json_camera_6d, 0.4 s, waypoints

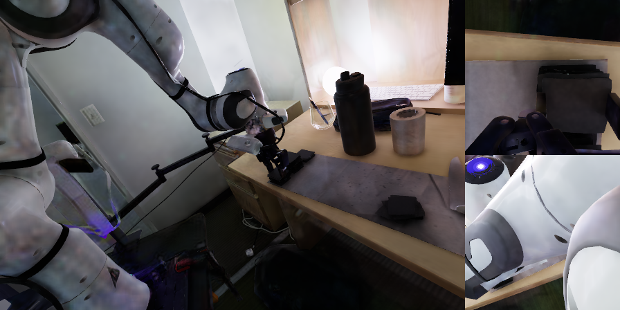R 148 56 756, 38 82 42, -54 -17 82, 54. Camera 457, -38 -82 -42
{"arm": {"position": [0.148, 0.056, 0.756], "rotation": [-0.747, 0.544, -0.382, -0.542, -0.166, 0.824], "gripper": 0.054}}

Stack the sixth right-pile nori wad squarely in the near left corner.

{"arm": {"position": [0.147, 0.056, 0.756], "rotation": [-0.745, 0.544, -0.385, -0.544, -0.164, 0.823], "gripper": 0.021}}
